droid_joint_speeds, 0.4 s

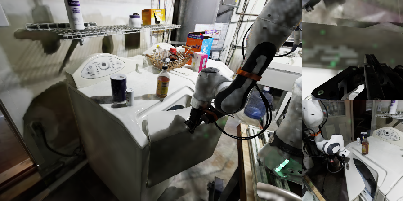R joints 4 5 -2 -160 -4 168 38, 379 14 -98, 2 -2 -100, 52 86 -1, 0. Camera 349 637 435, 34 -78 -53, -90 -43 5

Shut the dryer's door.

[-0.14, 0.12, 0.05, 0.20, 0.01, -0.07, -0.38, 1.00]
